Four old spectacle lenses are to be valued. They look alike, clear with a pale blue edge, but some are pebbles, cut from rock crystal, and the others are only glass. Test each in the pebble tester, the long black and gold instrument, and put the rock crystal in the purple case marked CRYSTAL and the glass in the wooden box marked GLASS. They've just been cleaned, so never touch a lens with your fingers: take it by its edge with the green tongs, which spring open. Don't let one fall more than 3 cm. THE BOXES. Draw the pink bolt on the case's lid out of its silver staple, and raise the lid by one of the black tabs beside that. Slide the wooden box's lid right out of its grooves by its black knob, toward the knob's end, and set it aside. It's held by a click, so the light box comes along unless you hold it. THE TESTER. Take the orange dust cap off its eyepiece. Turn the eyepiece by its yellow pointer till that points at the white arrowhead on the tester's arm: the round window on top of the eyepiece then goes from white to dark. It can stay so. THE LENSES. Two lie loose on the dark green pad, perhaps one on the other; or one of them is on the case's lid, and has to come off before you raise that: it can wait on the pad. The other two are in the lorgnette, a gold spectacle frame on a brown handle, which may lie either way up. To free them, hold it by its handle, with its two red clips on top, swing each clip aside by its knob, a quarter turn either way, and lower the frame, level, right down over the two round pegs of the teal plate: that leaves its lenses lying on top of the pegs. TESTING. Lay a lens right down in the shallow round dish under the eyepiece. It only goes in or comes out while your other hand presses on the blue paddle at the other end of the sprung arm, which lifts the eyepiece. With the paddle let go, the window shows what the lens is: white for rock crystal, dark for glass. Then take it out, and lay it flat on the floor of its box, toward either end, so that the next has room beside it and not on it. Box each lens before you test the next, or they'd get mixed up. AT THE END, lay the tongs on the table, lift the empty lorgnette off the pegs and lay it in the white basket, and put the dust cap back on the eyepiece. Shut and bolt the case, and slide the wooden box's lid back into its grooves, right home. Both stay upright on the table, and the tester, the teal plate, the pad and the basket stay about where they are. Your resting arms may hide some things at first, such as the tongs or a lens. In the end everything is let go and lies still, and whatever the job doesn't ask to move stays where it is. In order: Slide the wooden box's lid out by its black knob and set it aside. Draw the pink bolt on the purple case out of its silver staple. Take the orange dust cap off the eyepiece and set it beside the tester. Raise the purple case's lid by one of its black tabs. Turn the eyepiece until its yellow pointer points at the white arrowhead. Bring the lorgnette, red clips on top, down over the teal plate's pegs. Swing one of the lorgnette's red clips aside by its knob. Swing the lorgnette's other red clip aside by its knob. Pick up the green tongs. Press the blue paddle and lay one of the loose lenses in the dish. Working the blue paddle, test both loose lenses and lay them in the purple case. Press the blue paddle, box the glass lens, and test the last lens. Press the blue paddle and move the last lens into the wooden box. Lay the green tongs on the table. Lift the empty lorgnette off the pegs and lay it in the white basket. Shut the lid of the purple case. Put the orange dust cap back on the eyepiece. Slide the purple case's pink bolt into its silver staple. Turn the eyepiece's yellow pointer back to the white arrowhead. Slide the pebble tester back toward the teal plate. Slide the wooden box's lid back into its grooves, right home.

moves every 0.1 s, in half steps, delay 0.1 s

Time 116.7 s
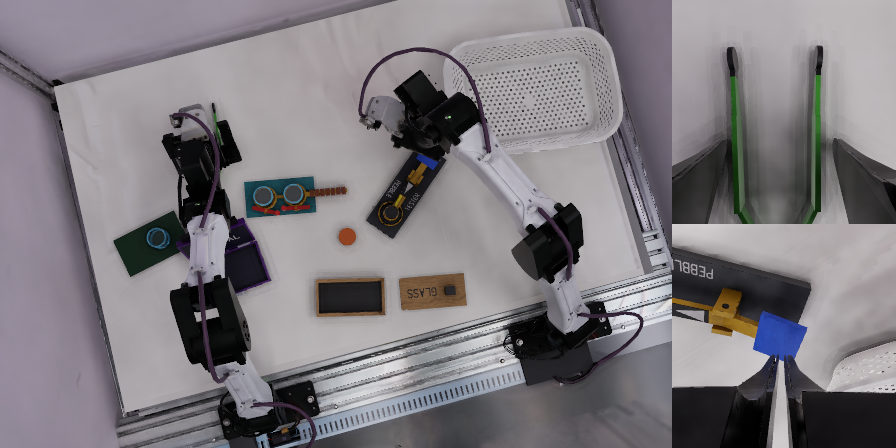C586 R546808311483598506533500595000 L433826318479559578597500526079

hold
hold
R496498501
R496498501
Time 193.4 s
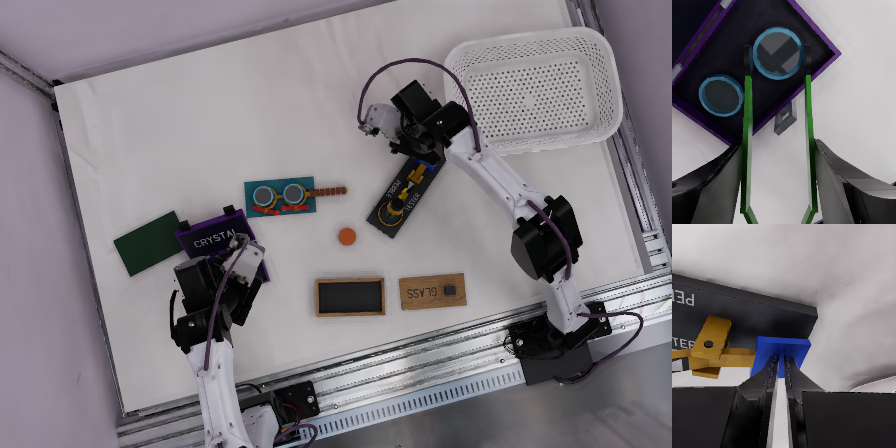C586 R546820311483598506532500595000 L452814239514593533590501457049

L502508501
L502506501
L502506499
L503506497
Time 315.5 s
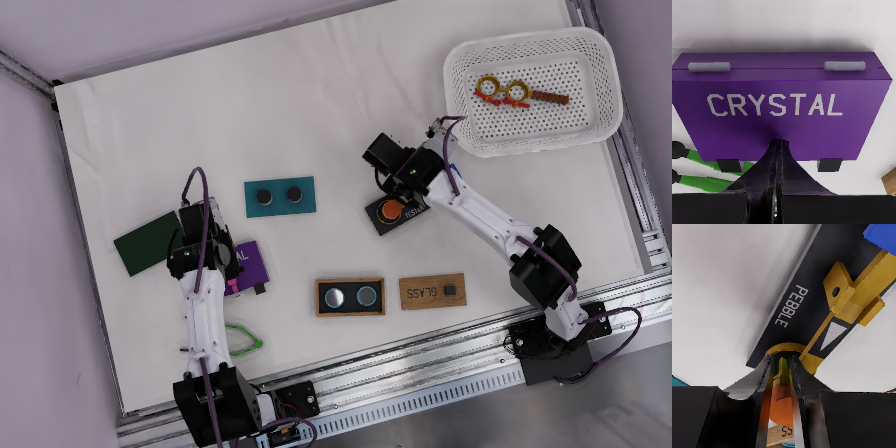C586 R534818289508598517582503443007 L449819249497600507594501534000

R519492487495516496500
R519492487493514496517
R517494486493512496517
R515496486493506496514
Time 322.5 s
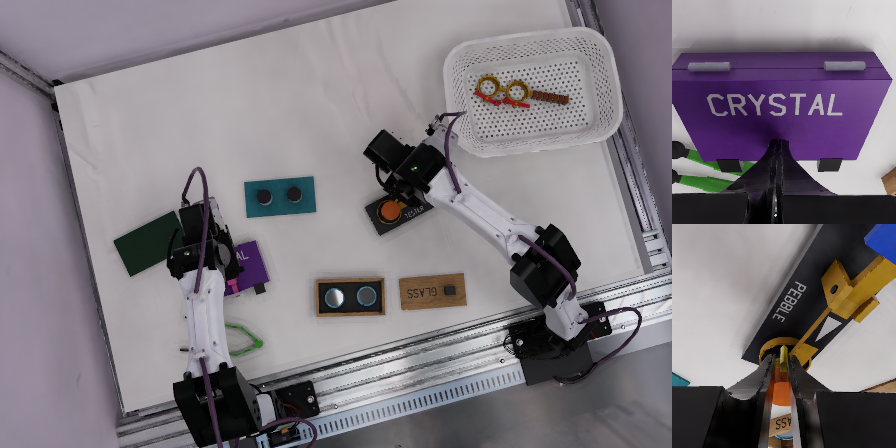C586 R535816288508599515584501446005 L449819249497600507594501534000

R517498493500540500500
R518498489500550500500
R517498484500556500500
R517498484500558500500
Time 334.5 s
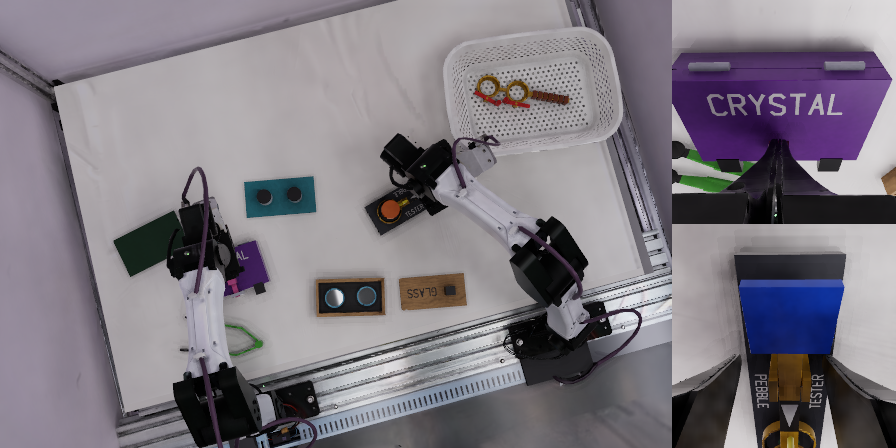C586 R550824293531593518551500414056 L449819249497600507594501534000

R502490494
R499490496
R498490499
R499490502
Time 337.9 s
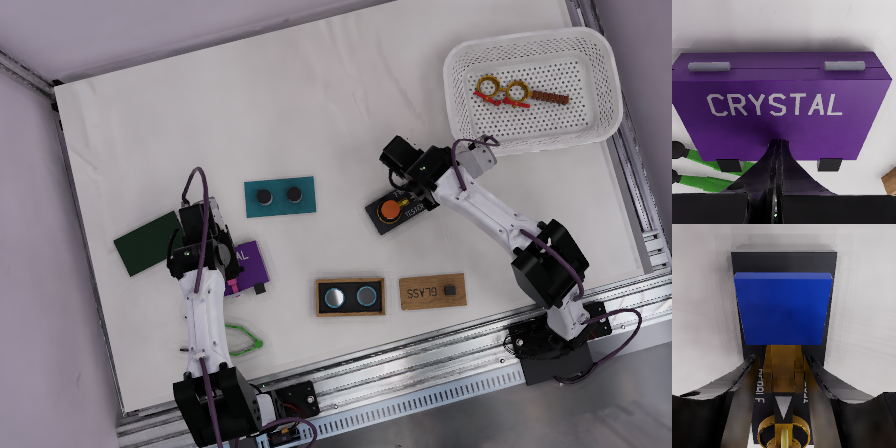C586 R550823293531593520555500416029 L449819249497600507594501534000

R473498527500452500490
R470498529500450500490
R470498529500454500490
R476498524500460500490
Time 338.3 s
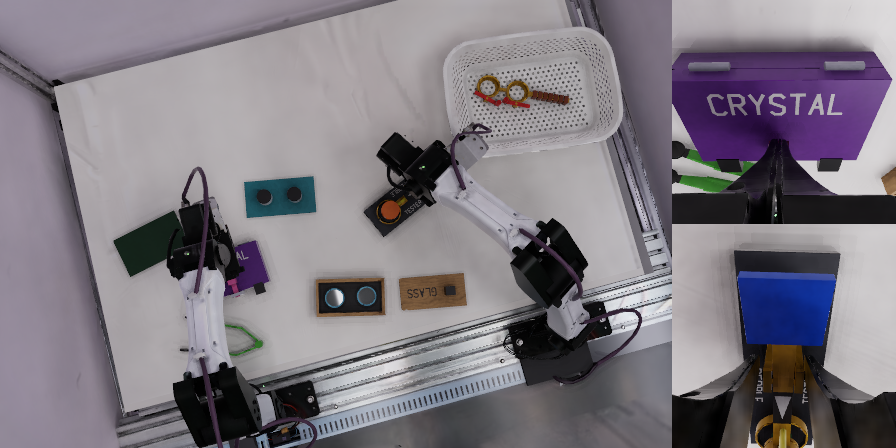C586 R547823296527593526569500427029 L449819249497600507594501534000

R478498523500462500490
R480500523500462500490
R482500524500466500490
R481500521500468500490
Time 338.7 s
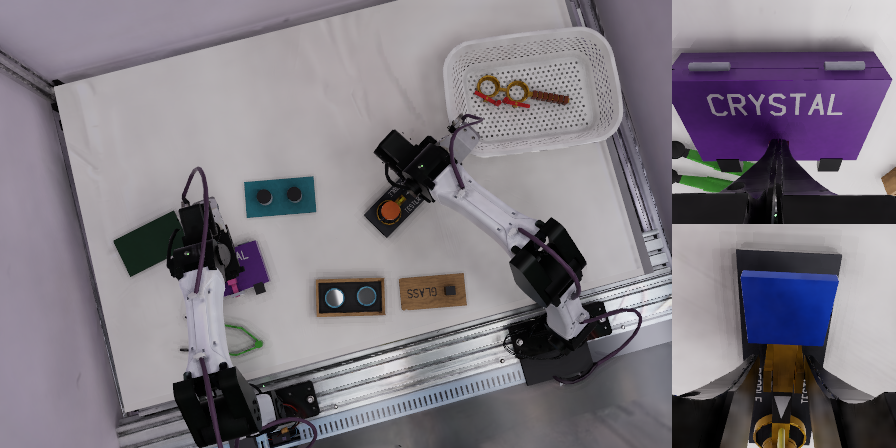C586 R546823297524593528576500435029 L449819249497600507594501534000

R482500519498470499490
R485500516498476499490
R488500513498480499490
R491500510500486500490
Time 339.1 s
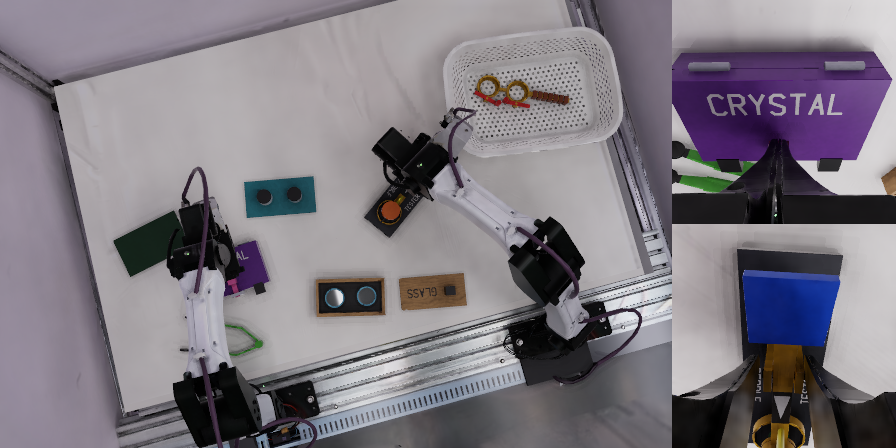C586 R544823299522593531582500443029 L449819249497600507594501534000

R491500508500488500490
R491500508500488500490
R491500508500488500490
R493500508498490499490
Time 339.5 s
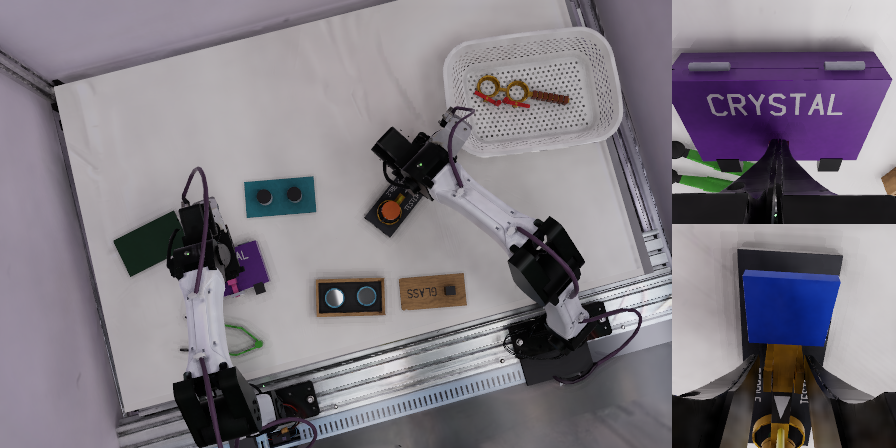C586 R544823299521593531583500445029 L449819249497600507594501534000

R494500506498492499490
R497500503
hold
hold
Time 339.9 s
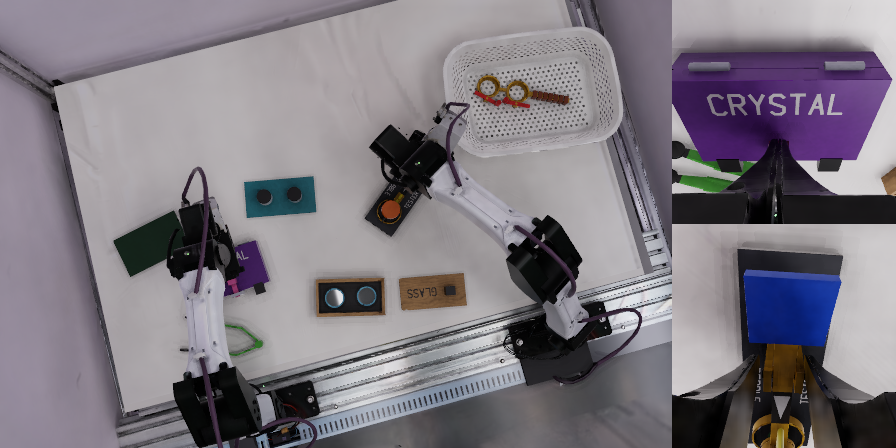C586 R543823300520593532586499449029 L449819249497600507594501534000

hold
R501502498 L498500506502500501500
R501504498 L496500511504500501500
R501504498499504502526 L494480513513500504500
R501504498499504502526 L492460512521500506500
R501504498499504502522 L497444510526506504514
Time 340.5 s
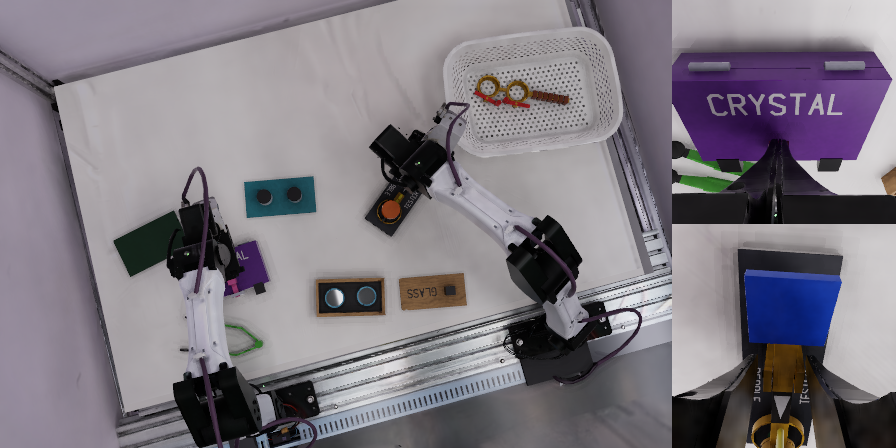C586 R543823300520593532586499449052 L449818249496600508594501534000

R502504499 L501436509530512503507
R500490500503504505500 L513444506528526496511
R498476501504504507500 L524454503524538491500
R497466503506504508500 L535462502523548486513
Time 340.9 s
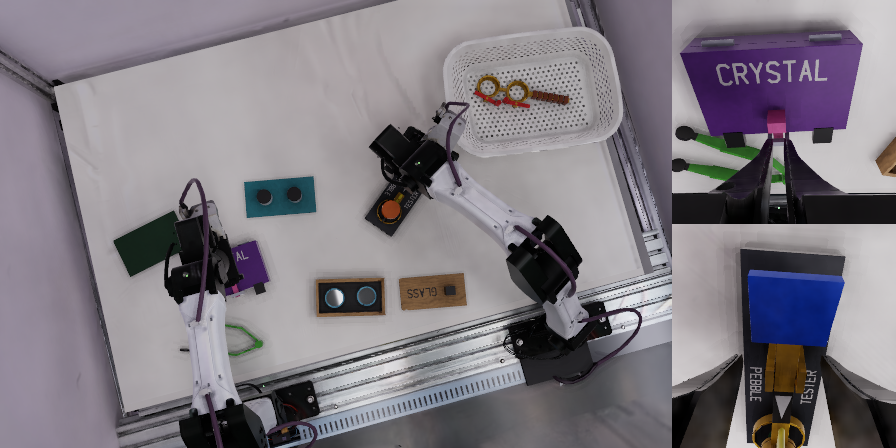C586 R543823300519593532586500449053 L450809248497598519596497529009

R497456503507504511500 L541466502524552484509
R498438501510504514500 L545468503526554485514
R501424498512504516500 L546470506528556483509
R506414487509502517500 L548474506528556483514
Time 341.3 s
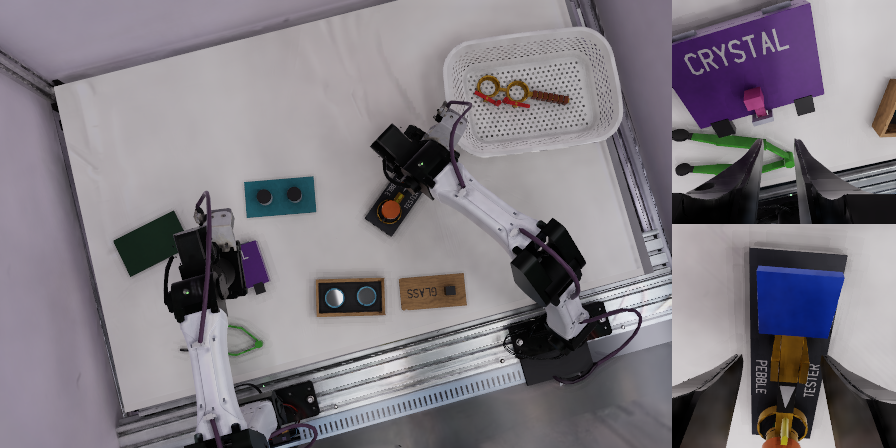C586 R542817301516592535586505449053 L456803245511596526599487504027

R513416477505500516500 L550476507530558484508
R525434447493494510500 L551482509530556484513
R532454422480488504500 L550484509530554484508
R533476418475488499500 L541488515527544487506
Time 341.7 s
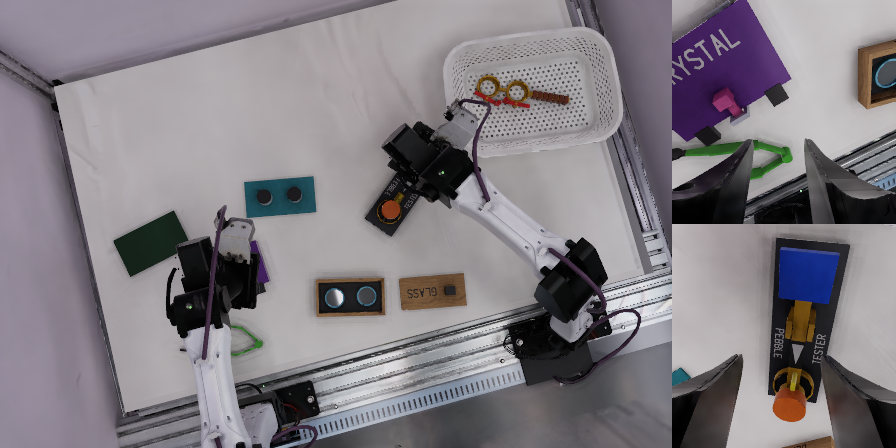C586 R542805299507592540586515451053 L462800243524593529597480483039

R536488409470482497494 L540490514526542489508
R537494398468478496494 L540492514527542487508
R538496395468478496495 L538494514527540487506
R536496388469474499491 L540494514527540487509
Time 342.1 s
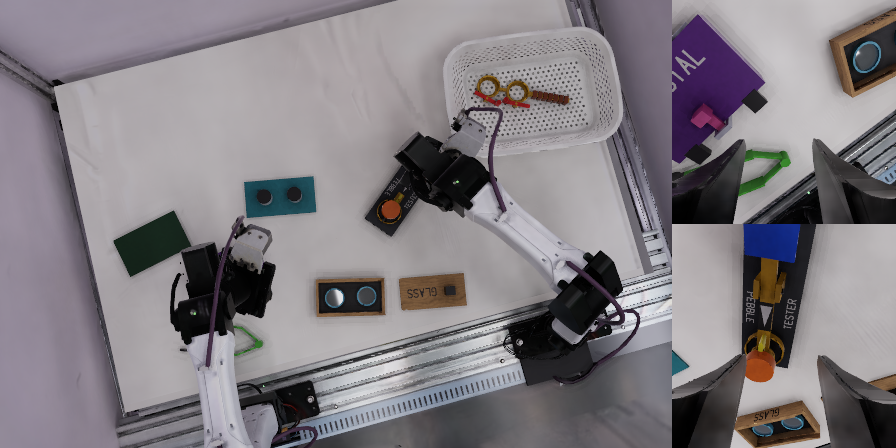C586 R546802288504596528590509457048 L468799241536588530589476462049

R536498388468474501491 L542496513527542485508
R533504393471474499494 L540496512527540487506
R531512392469472499500 L542498513529540486508
R531522390469470499500 L545498512530542484508
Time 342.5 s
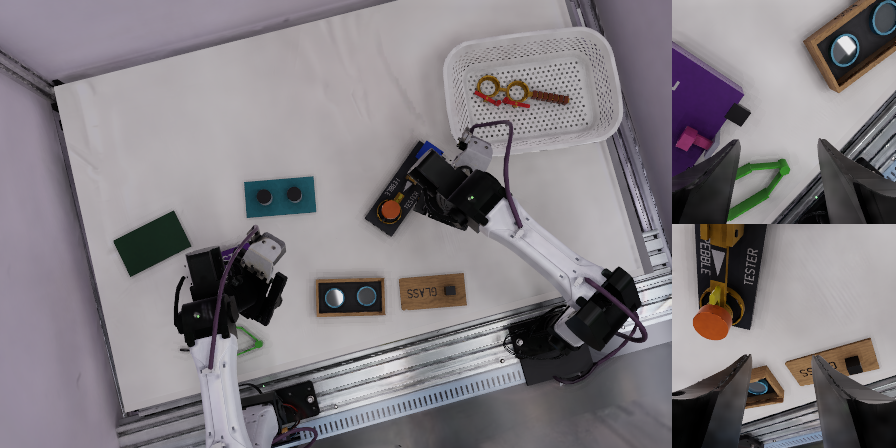C586 R550800277500598519594506466040 L472799240544585529582475448058

R531526399471472498500 L541498515530538484505
R531530399471470499500 L541500515531540482508
R530534402473468500500 L544502513532540483508
R527534412475472501500 L541502515530538484506
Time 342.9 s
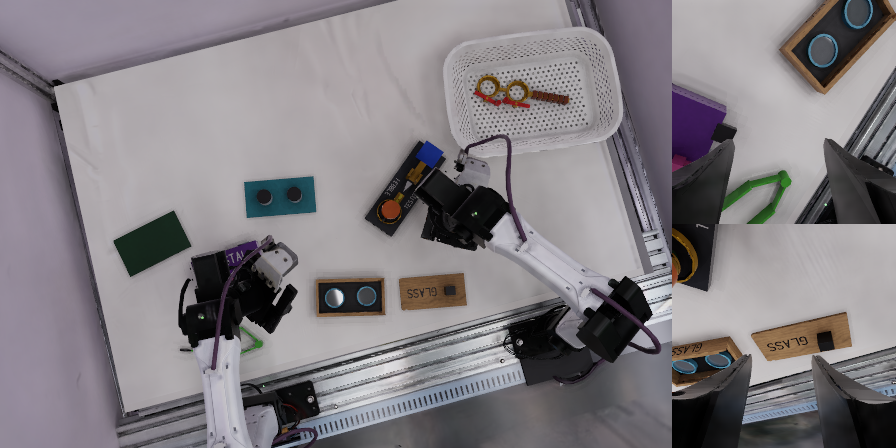C586 R555805263499600505598502480040 L477800238555579526569473433071

R524542413475470501500 L543504515532538483508
R521548419476470503500 L543506517535540481508
R519548424479472502500 L541508517533536481506
R518554428479472502500 L545514516536540479508
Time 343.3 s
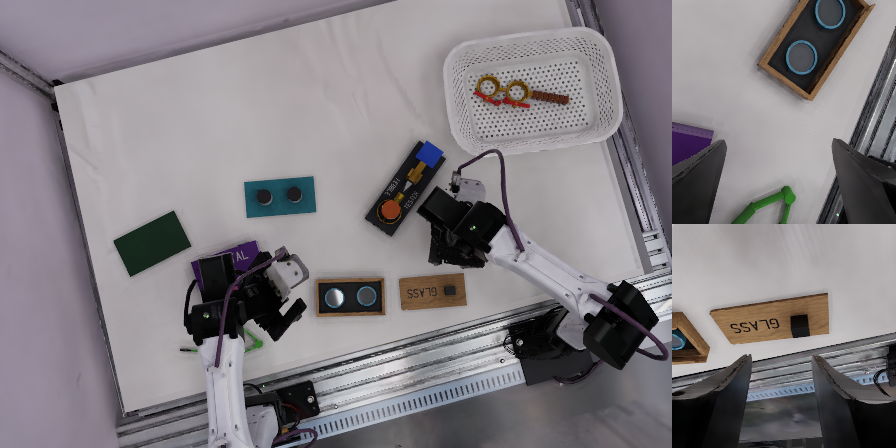C586 R559811252501600494600499494040 L482802236564574521555475421079

R514556433479472502500 L549518517537542476508
R514554441480476502500 L554528514538546472505
R514548448481480500500 L557534513539548468500
R509534463485488500500 L554538514541546469500
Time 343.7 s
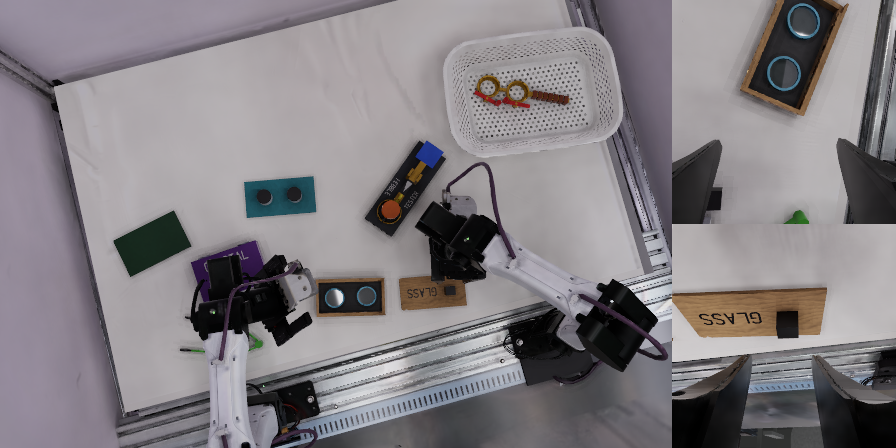C586 R560817246500599488600500505040 L487805235573567516540478411086

R509524471488494498500 L550534515541542469500
R510518476490496497500 L542526519540534472500
R511516476491498495500 L535522521537528474500
R514516475492498493500 L532518520532522476500
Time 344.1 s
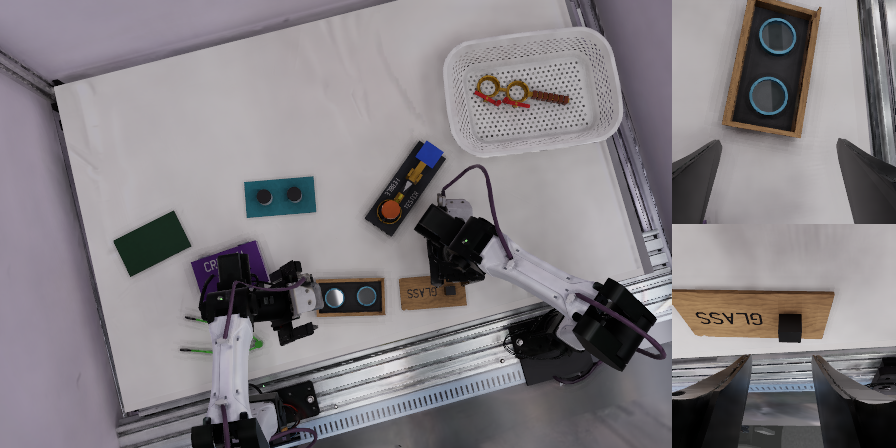C586 R560819245498599487600503509040 L493812233583556507519485403086

R514516475492500493500 L528516519529518480500
R513514479492500493500 L524514516525514480500
R508508488493502496500 L523512515522512482500
R502504494 L521512515520510483500
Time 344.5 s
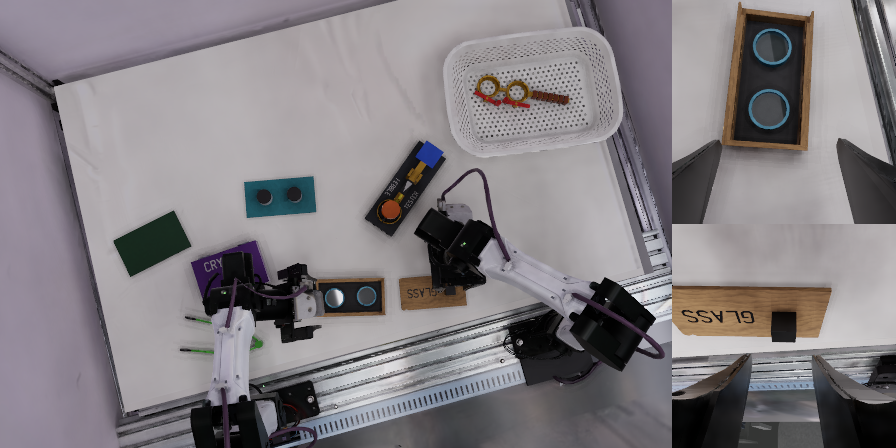C586 R561820243501599484599501510040 L495814233586551505511491401086

L521514515520510483500
L521512513520510483500
L519508514517508486500
L514504515514504488500
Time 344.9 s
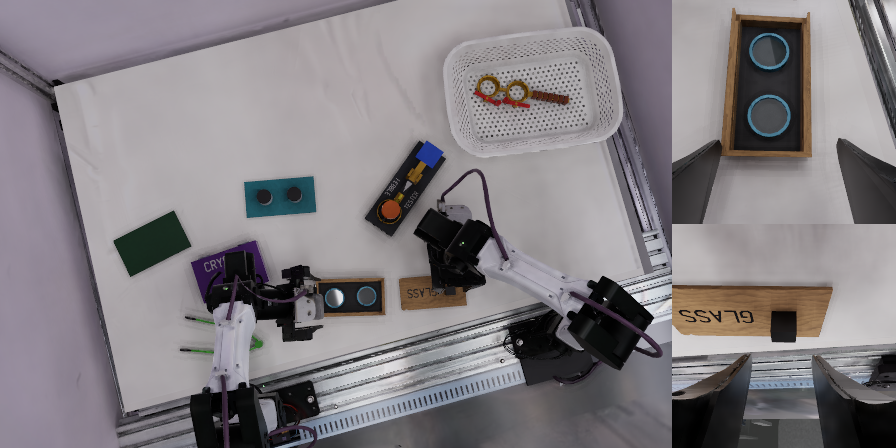C586 R561821242501599483600501510040 L497817233588548503506494400086

L512500514512502489500
L510498514510500488500
L511500512509500490500
L511500512507500490500
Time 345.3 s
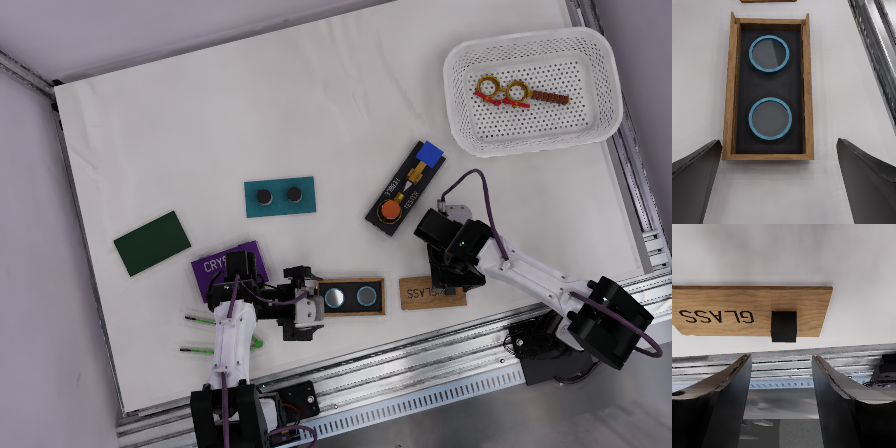C586 R561821242501599483600501509040 L497817234588547503505497400086

L509500511507500492500
L506500508506500494500
L505498506
hold
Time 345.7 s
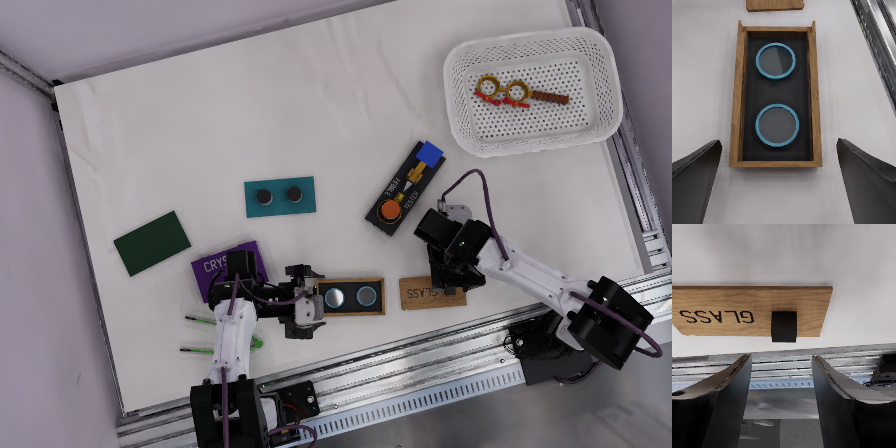C586 R561821242501599483600501509040 L498817235590544504505499400086

hold
hold
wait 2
R502516499 L498516499
R502532499 L499534502
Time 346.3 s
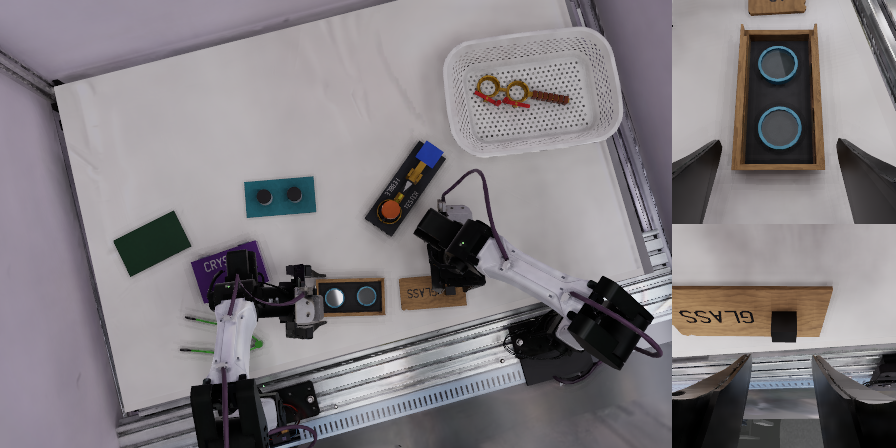C586 R561821242501598483600501509040 L499817235590543505505501400086

R502544501 L499546502
R494546506 L498550506498502501500
R486530510506500508500 L498532508
R482516511508500509500 L497518510
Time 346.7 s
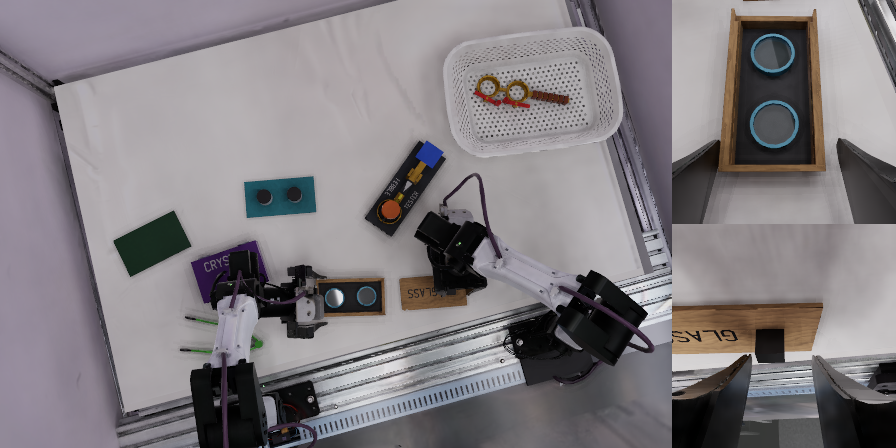C586 R564827240504598480600497509040 L499824235591542503504497400086

R482504511506500508500 L497506510506502502500
R484500512506500508500 L498502508
R486500510505500506469 L498502506
R486500510505500506469 L496502505
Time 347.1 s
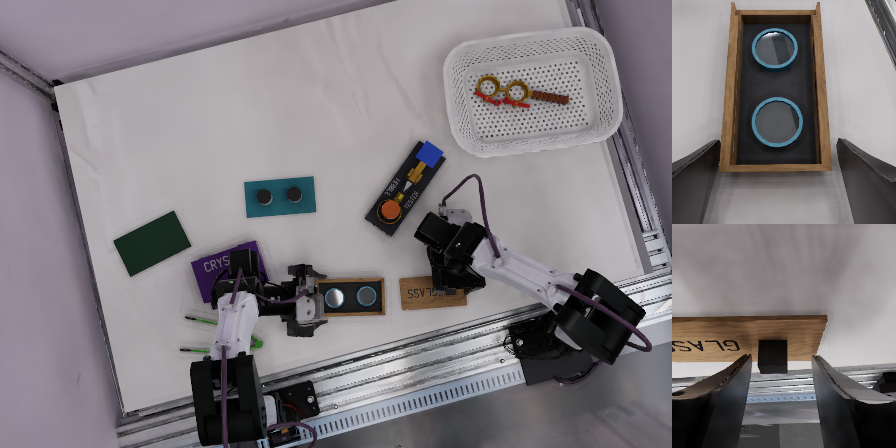C586 R563828241503598481600499509031 L499824235590542503504499400086

R489500509505500506478 L496502505
R491498508503500503490 L497502503
R492498506503500503490 L496500505
R494498505503500503490 L496498505
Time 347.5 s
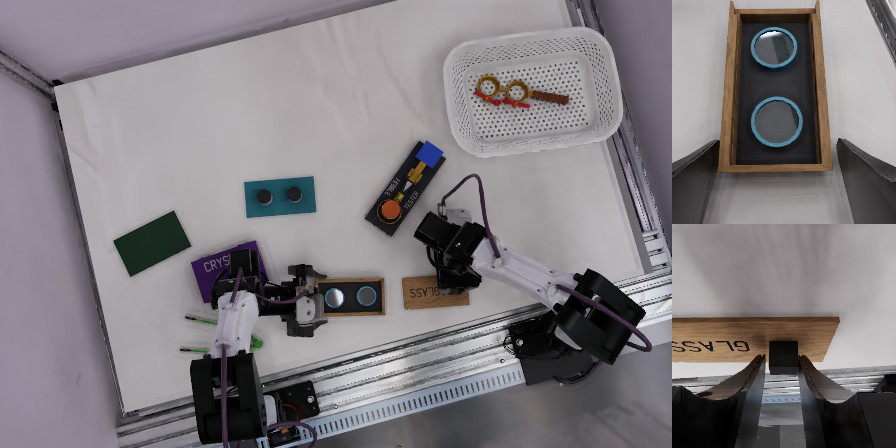C586 R563828241502598482600499509019 L499824235591542503503499400086

R494498505 L496498505
R494498505 L497498503
R494498505 L497500503
R494498505
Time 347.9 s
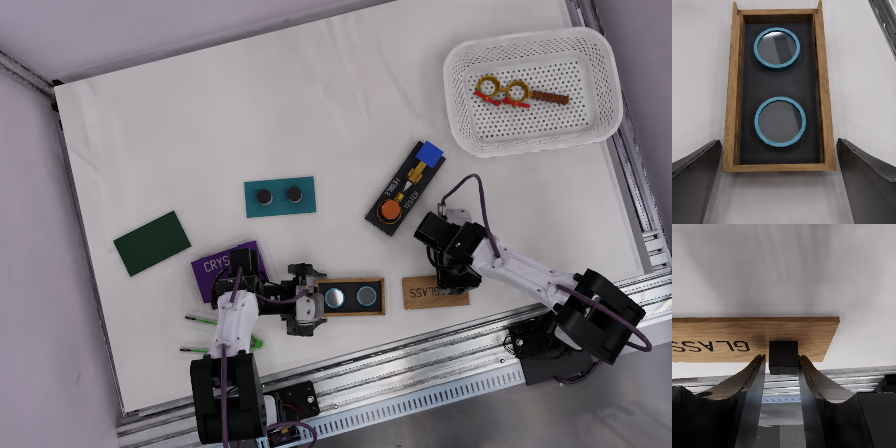C586 R563828241502598482600499509019 L499824236591542503503500400086

R488484507505500510490
R482470511510500516490
R484470512508500515490
R489466507509500513490
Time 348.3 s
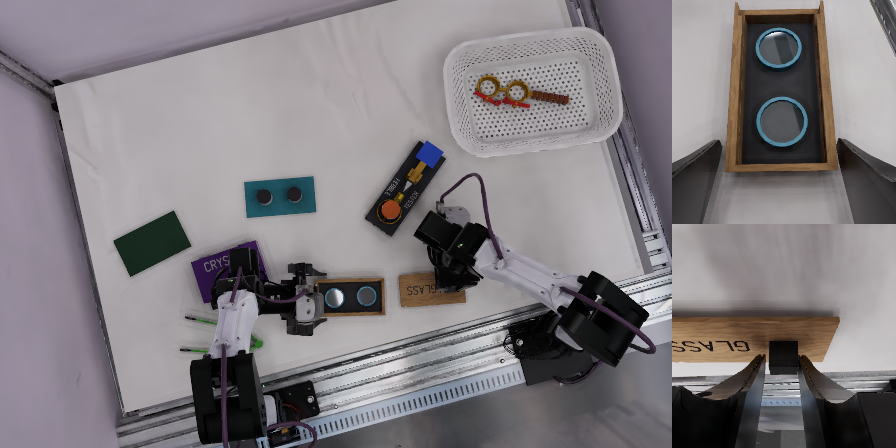C586 R560826243495599486599506509019 L499824236590542503503500400086

R495470503506500508490
R501478498
R500482492499502496490
R500486485493504488490
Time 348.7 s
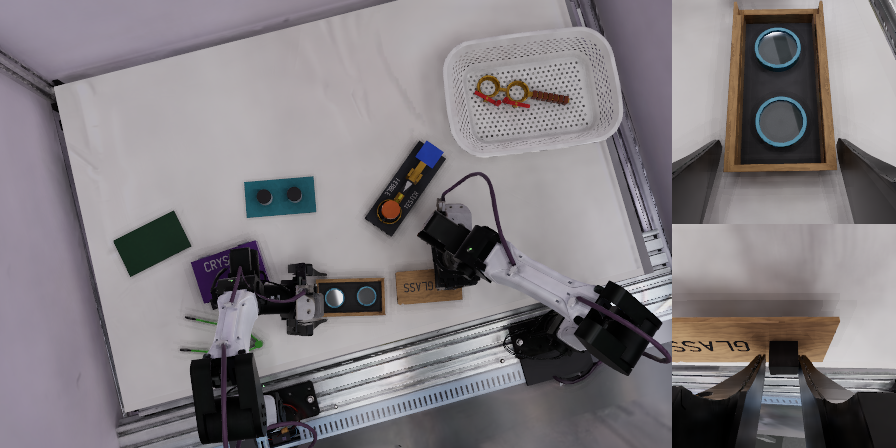C586 R558823244491599489599510509019 L499824236590543503503500400086

R500488485494504486490
R503492484491504483490
R511498478491506476490
R511498476489506474490
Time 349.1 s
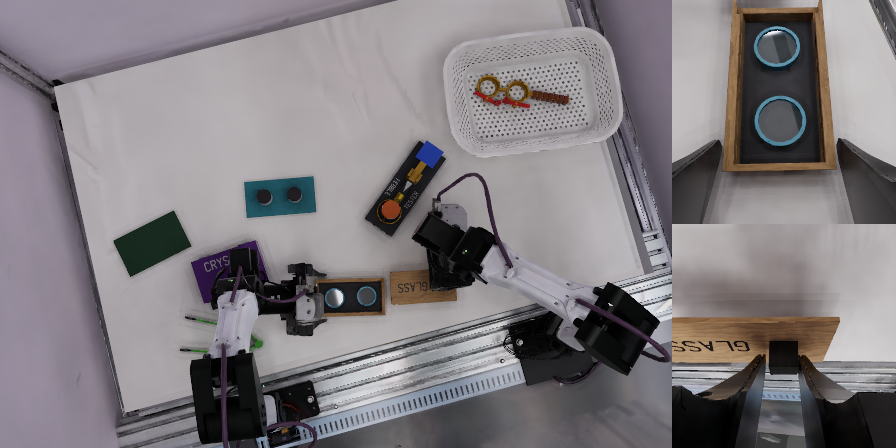C586 R555821243491599489599509507019 L499824236590543503503500400086

R513498479491504476490
R514498481492506477490
R517498484492506477490
R519500485494504479490
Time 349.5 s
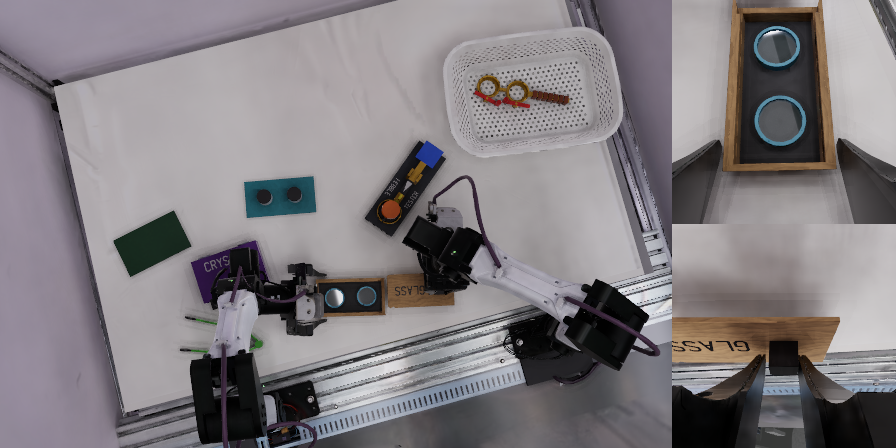C586 R554821241497599487600504505019 L499824236590543503503500400086

R520500489493502483490
R522500490494502486490
R521500492494500486490
R519500491496500486490
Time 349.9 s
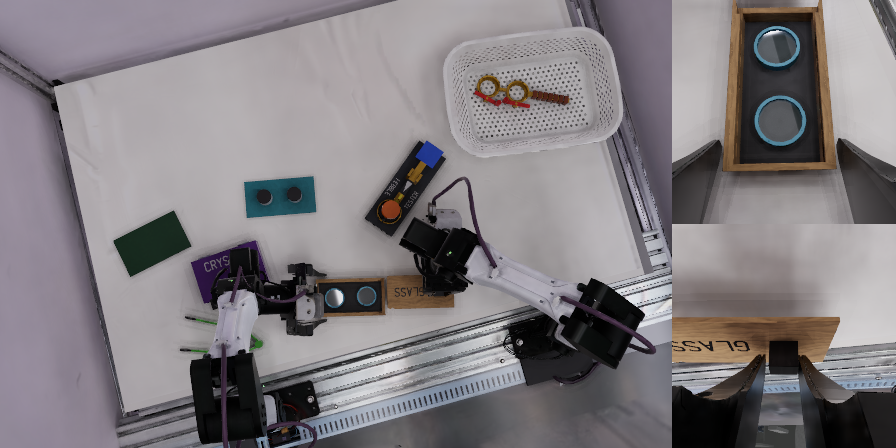C586 R554820240500599486600501503019 L499824236590543503503500400086

R517500493495500488490
R514500496498500493490
R507500496
hold
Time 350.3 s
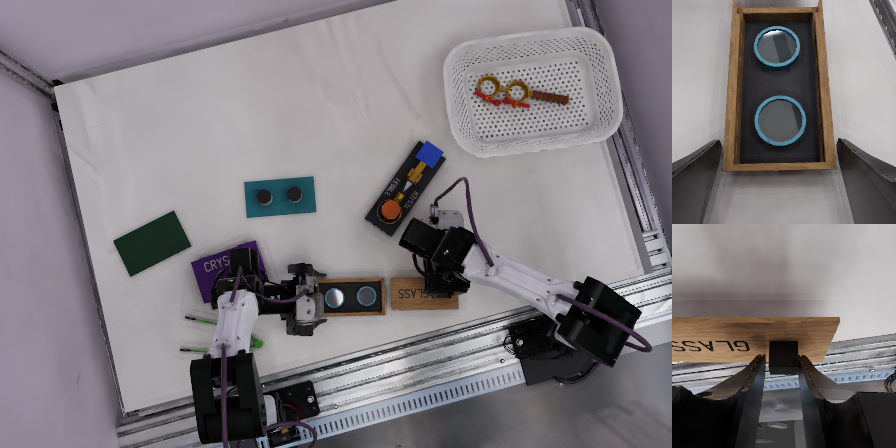C586 R556820240505599484600496503019 L499824236590543503503500400086

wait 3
R492504498499498502490
R487508496496498505490
R478510495496498507490
R474512496497498510490
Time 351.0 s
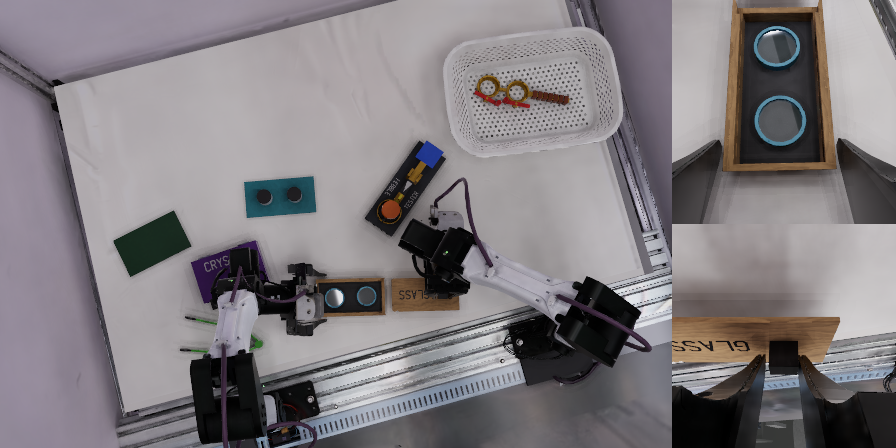C586 R556821239506598484600495504019 L499824236590543503503500400086

R473510498497498510490
R470508497498500512490
R469508499498500514490
R471506499498500512490
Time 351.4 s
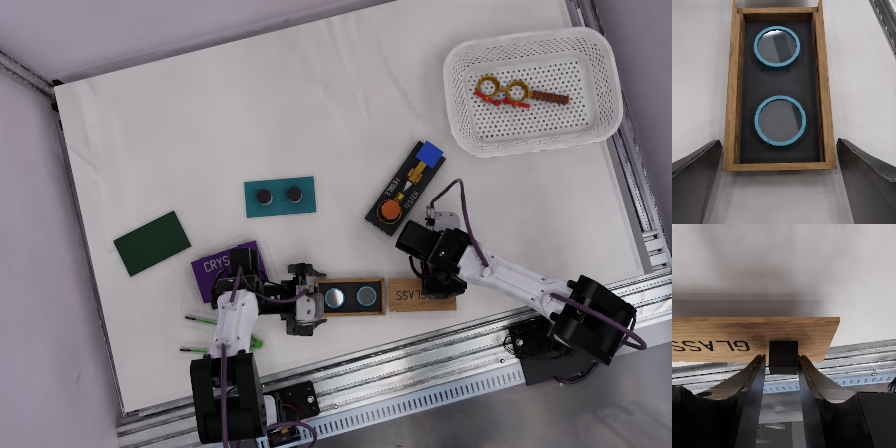C586 R554822239504599484600497505019 L499824236590543503503500400086

R475506499496500511490
R482504497496500507490
R484502497496500507490
R486502498496500507490
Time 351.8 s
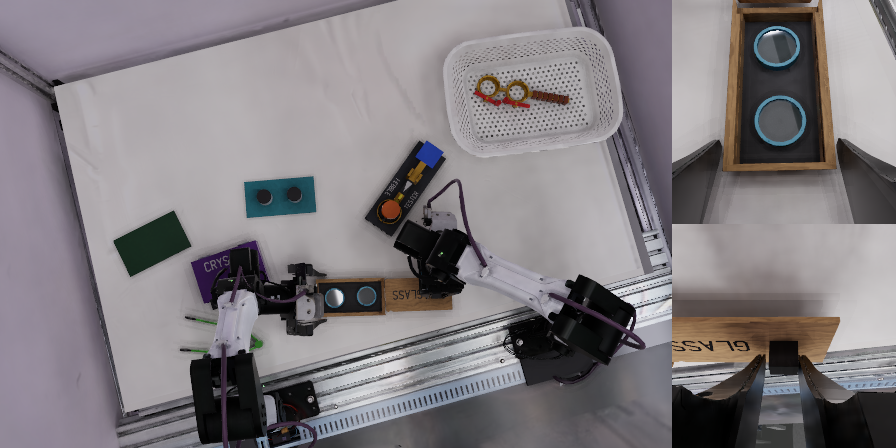C586 R553823239502599484600498505019 L499824236590543503503500400086

R484506497496500507490
R484512497496500505490
R488514498
R492510500
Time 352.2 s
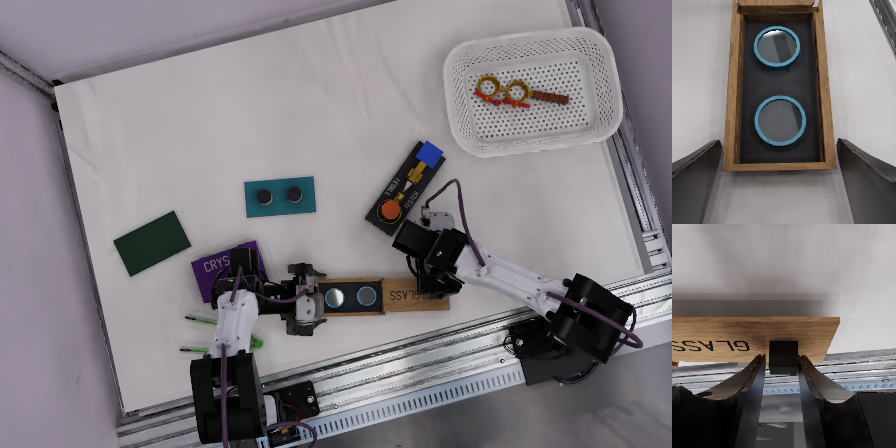C586 R552824239501598482600500505019 L499824236590543503503500400086

R494504500
R496504501
R498504501
R498504501
R498504501
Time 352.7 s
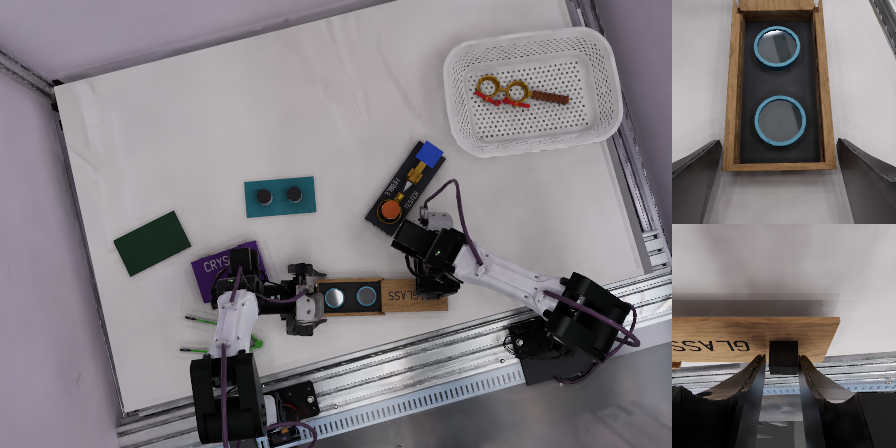C586 R551824239500598482600501504019 L499824236590543503503500400086

hold
hold
hold
hold
R492500500501500498490 L500500500500498500482
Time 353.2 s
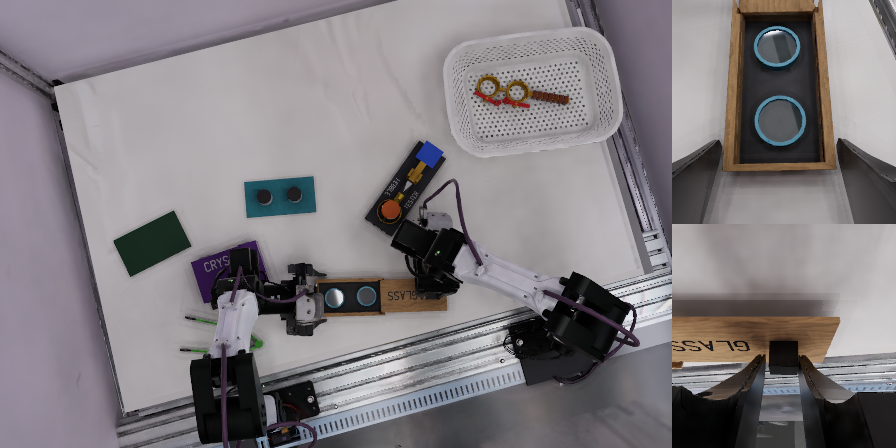C586 R551824239499598482600501504019 L499824236590543503503500400086

R484498499499502496490 L501500498500500500482
R467498498 L500500500500500500487
R459496498 L502500501500500500493
R447494496499504496490 L500500500500500500493
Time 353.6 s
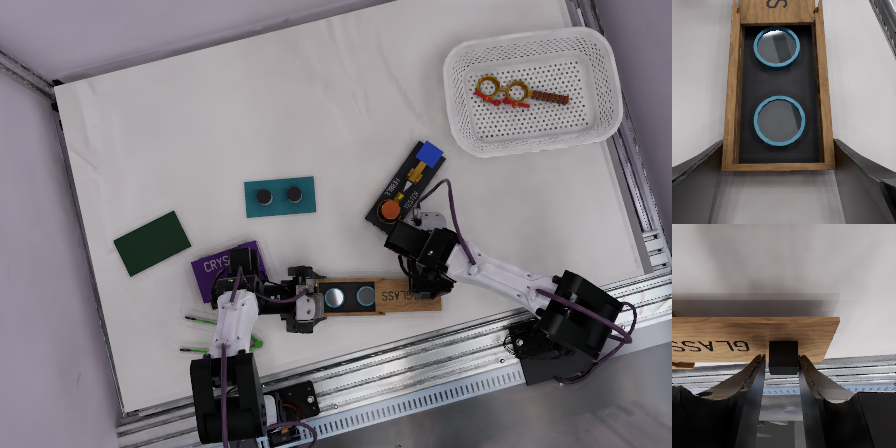C586 R546824239499598481600502505020 L499824236590543503503500400076

R439494496499504496490 L500500500500500500493
R430494495499504496490
R426494496499504496490
R426494496499506498490
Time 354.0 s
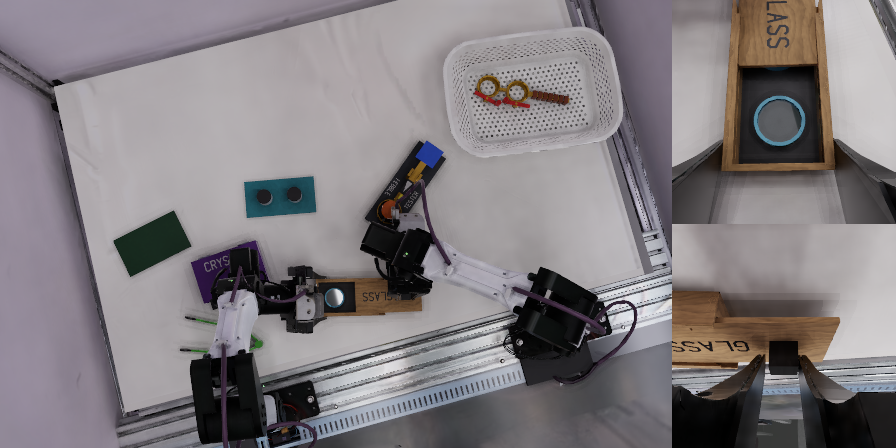C586 R537824238500598481600501506020 L499824236590543503503500400076

R430494495499506498490
R449496495
R459496498
R467494498
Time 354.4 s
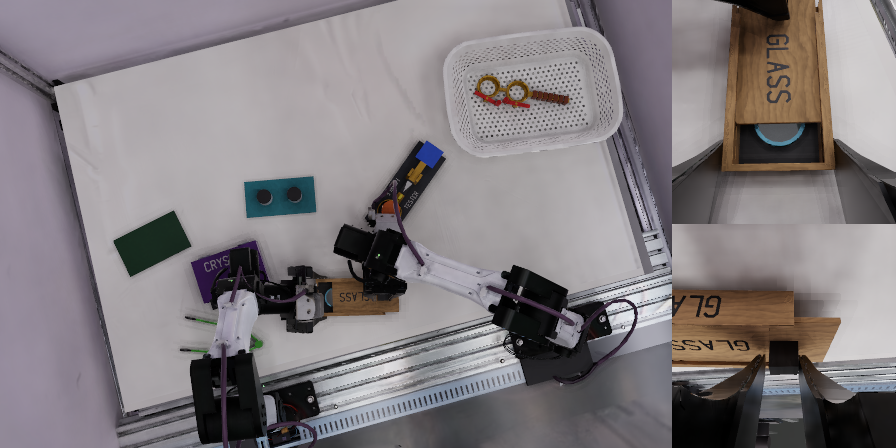C586 R526824238500598480600501505020 L498824236590543503503500400076

R465494500500502500490
R469494499
R480494498
R482494499501502502490
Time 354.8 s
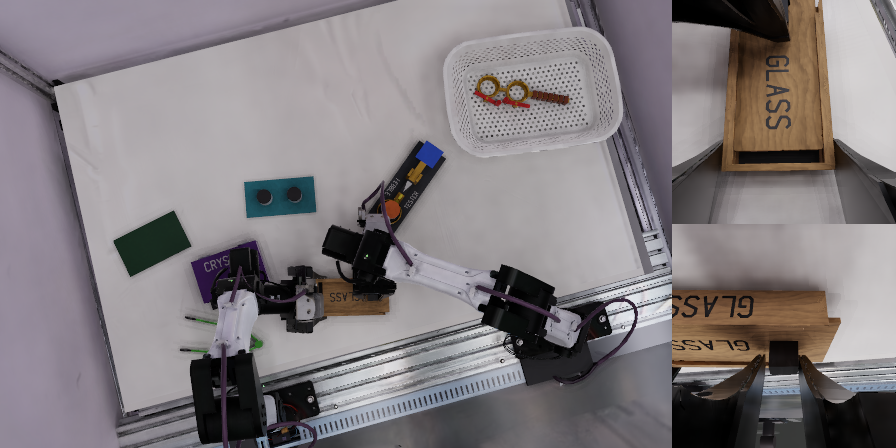C586 R521824237501598480600500504020 L498824236590543503503500400076

R477496499500502506490
R471496499502502507490
R465496500501502509490
R461496498501502511490
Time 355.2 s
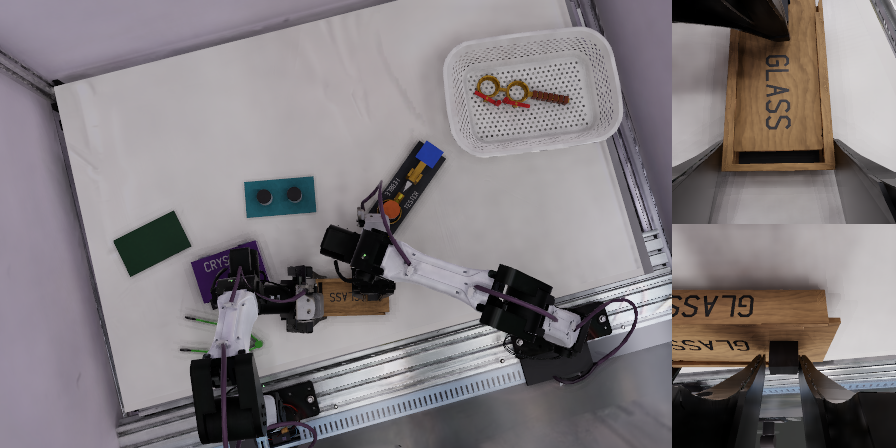C586 R521823238503598480600498505020 L498824236590543503503500400076

R461498498500502513490
R461498498502502513490
R461498498502502513490
R461498498502504513490
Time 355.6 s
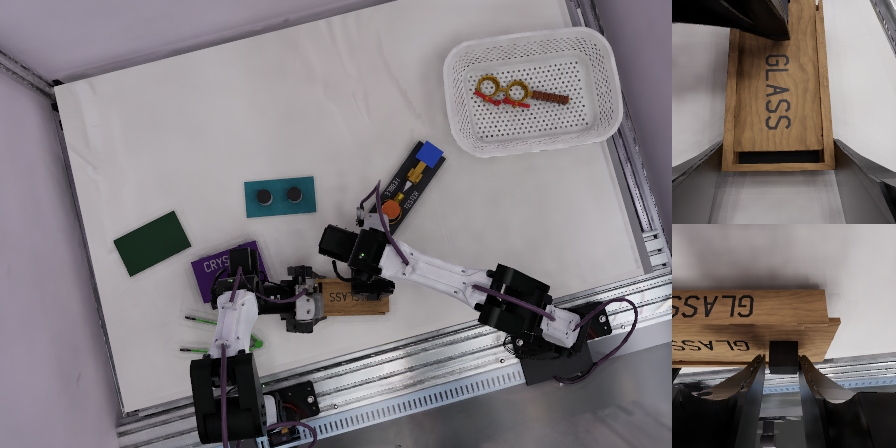C586 R521823238504598480600497505020 L498824236590543503504500400076

R461498498502504513490
R461498498502504513490
R461498498502502513490
R461498498502502513490
R453498498501504517490
R446498498502504521490
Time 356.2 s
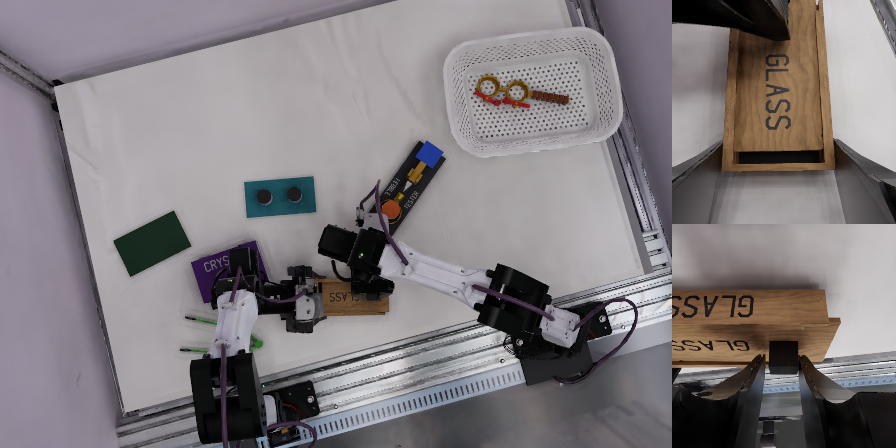C586 R521823238504598480600497505020 L498824236590543503504500400076

R440498498501504523490
R434498499501506525490
R430498497501504525490
R428496497502504528490
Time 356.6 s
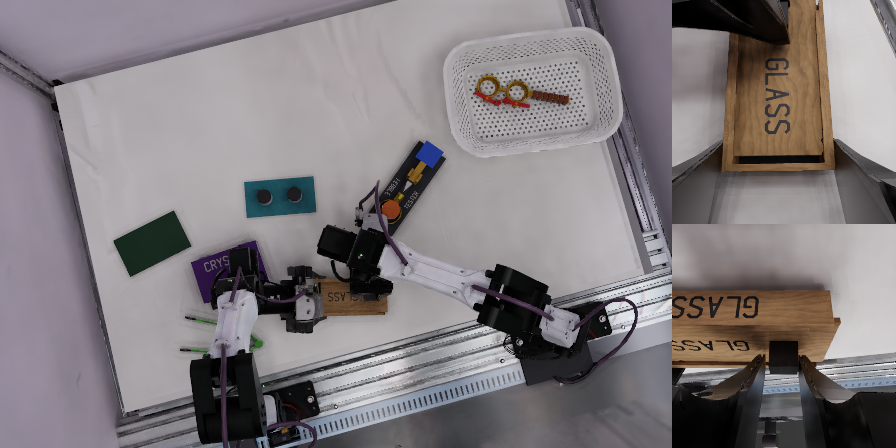C586 R520823237503598480600498504020 L498824236590543503503500400076

R434492499501504525490
R435492499501504525490
R435494499501504525490
R435494499501504525490
R435494499501504525490
R435494499501504525490
R435494499503504526490
R435494499501504525490
R435494499503504526490
R464494502503504526490
R494494506501504525490
